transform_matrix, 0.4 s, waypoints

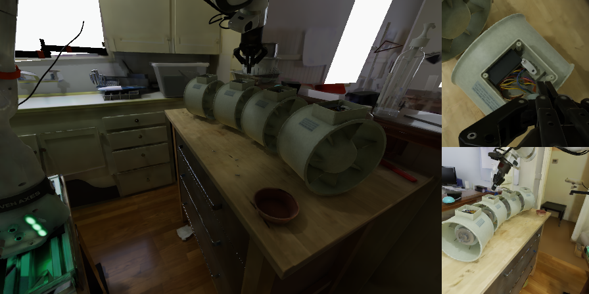R 753 -72 274, 38 31 -87, 71 -70 6, 5. Camera 141 -597 321, 60 66 -45, 75 -66 3
matrix: 0.585 0.715 0.383 0.753 0.645 -0.696 0.314 -0.072 0.491 0.063 -0.869 0.274; gripper: 0.005

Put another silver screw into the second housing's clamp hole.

matrix: 0.650 0.660 0.377 0.757 0.561 -0.751 0.349 -0.069 0.514 -0.016 -0.858 0.278; gripper: 0.000
